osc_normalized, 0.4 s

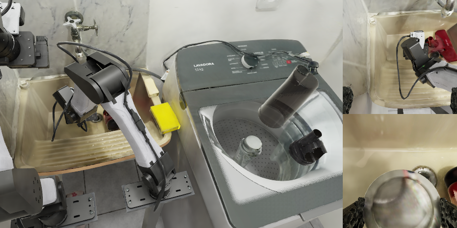R 427 55 103, 65 -4 -76, -2 -100 4, 71. L 249 144 530, 58 -5 -81, -8 -100 0, 94. Camera -249 1 921, 57 -29 -77, -29 -95 14

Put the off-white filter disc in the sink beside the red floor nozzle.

[0.002, 0.002, -0.001, -0.001, -0.008, -0.001, 0.35, 0.000, 0.000, 0.000, 0.000, 0.000, 0.000, -1.00]
